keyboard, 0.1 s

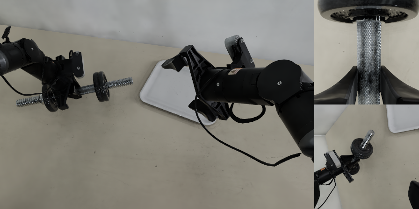R 54 433 324, -57 65 50, 53 76 -38, 106. L -245 643 456, 29 94 19, 20 13 -97, 25. Camera 724, 0 84 54, 100 0 0

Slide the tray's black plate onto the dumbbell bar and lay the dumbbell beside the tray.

L> d1 f8 s2 k1 x25
